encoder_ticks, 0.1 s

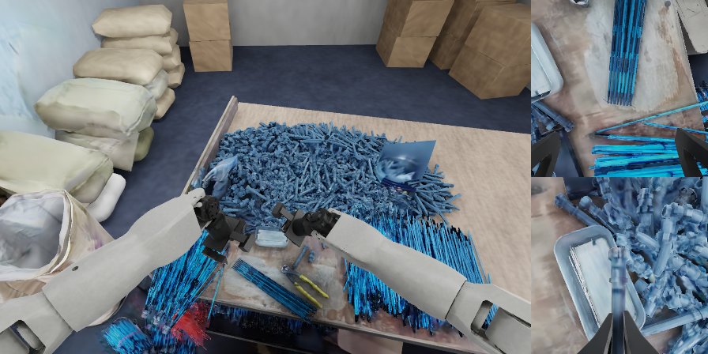R joints -34 -28 63 76 -22 -33 18, 618 -1 81, 38 48 -79, 87 -49 12, 8. L joints 32 44 -55 -92 -23 6 74, 519 163 145, -5 -26 -96, -88 47 -8, 89. Torso joints -148. Base. Camera 156 63 873, 66 0 -75, 0 -100 0
1664,1728,2768,2910,1802,1676,2257,8,2408,2547,1428,999,1781,2122,2891,89,-148,0,0,2048

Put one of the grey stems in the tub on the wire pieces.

1621,1728,2816,2882,1838,1724,2332,0,2433,2535,1397,1005,1750,2076,2920,89,-148,0,0,2048
